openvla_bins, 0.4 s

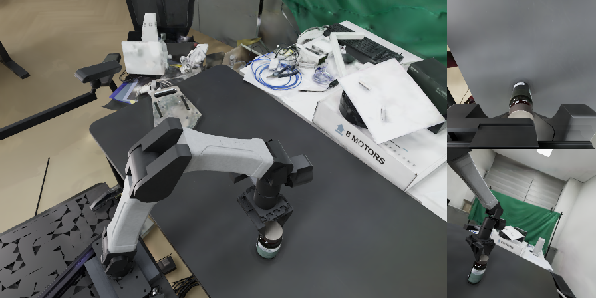R 123 209 800, -1 65 76, 87 -37 33, 51. Camera 862, 0 -65 -76

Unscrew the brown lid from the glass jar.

128 127 128 128 127 127 35
